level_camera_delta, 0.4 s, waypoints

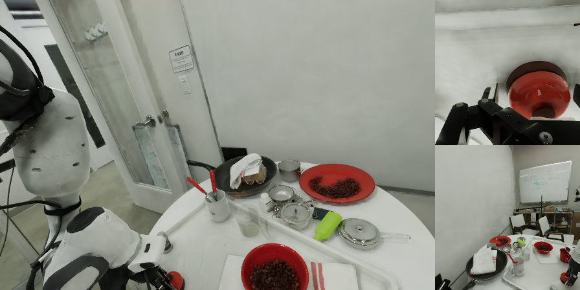R -273 562 403, 21 96 18, -63 -1 78, 83. Camera 578, -9 38 92, 97 24 0

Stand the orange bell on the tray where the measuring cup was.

R501415501500500500500
